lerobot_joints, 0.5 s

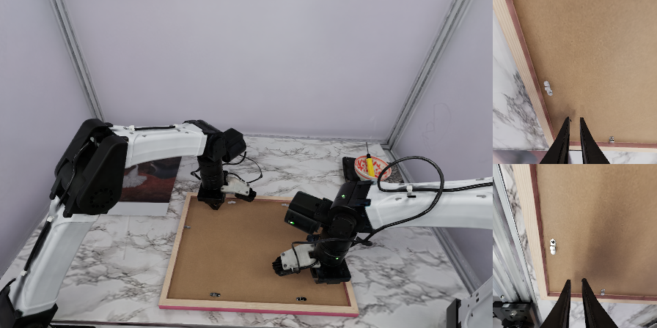R joints 60 95 60 -55 -1 -36, 140 -161 52, 1 0 -100, 100 9 1, 16. L joints -41 132 110 -64 0 53, 348 92 43, 7 -5 -100, -99 8 -7, 15. Camera -167 24 640, 76 -2 -65, 1 -100 4
{"right_j1.pos": 60.0, "right_j2.pos": 94.9, "right_j3.pos": 60.1, "right_j4.pos": -55.3, "right_j5.pos": -0.6, "right_j6.pos": -35.6, "right_grip.pos": 17, "left_j1.pos": -41.0, "left_j2.pos": 132.3, "left_j3.pos": 110.1, "left_j4.pos": -64.0, "left_j5.pos": 0.2, "left_j6.pos": 53.4, "left_grip.pos": 17}

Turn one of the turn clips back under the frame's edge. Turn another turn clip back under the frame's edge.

{"right_j1.pos": 67.9, "right_j2.pos": 93.7, "right_j3.pos": 59.8, "right_j4.pos": -51.9, "right_j5.pos": -0.8, "right_j6.pos": -22.4, "right_grip.pos": 16, "left_j1.pos": -41.6, "left_j2.pos": 140.0, "left_j3.pos": 126.3, "left_j4.pos": -69.9, "left_j5.pos": 0.5, "left_j6.pos": 48.6, "left_grip.pos": 16}
